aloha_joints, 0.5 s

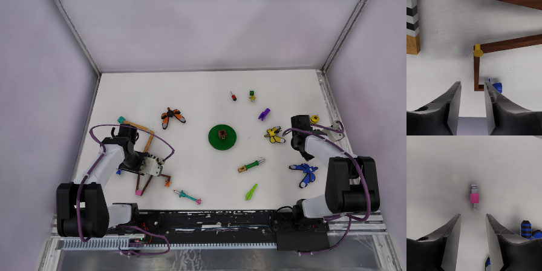R joints 0 84 40 -28 43 65, 268 -395 48, 24 -68 -70, -95 -32 -2, 33. L joints -2 73 41 -50 1 103, 221 330 54, 11 -2 -99, -96 26 -11, 28. Camera -150 17 968, 48 2 -88, -1 -100 -3
[-0.038, 1.281, 0.708, -0.877, 0.010, 1.797, 0.32, 0.004, 1.462, 0.701, -0.481, 0.755, 1.138, 0.38]

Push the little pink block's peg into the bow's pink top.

[-0.037, 1.320, 0.609, -0.736, 0.017, 1.789, 0.32, -0.059, 1.515, 0.632, -0.287, 0.718, 1.030, 0.39]
